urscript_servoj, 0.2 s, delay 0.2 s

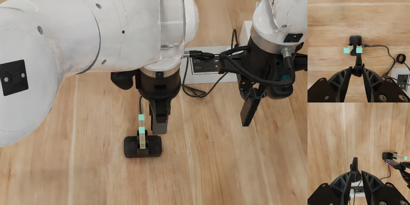R joints 28 -49 -33 -90 5 -50 69, 453 -190 231, 0 -1 -100, -1 100 -1, 21. L joints -25 -100 60 -64 92 -32 49, 470 -25 146, 0 -1 -100, 100 2 0, 21. Camera 79 -1 801, 53 -1 -85, -3 -100 0
servoj([0.4827, -0.8497, -0.5727, -1.5699, 0.0890, -0.8643, 1.2103]) # right
rq_move(191) # right
servoj([-0.4444, -1.7469, 1.0504, -1.1179, 1.6059, -0.5598, 0.8592]) # left
rq_move(191) # left

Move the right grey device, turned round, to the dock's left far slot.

rq_move(255) # right
servoj([-0.4298, -1.7371, 1.0328, -1.1138, 1.6325, -0.5718, 0.8558]) # left
rq_move(255) # left
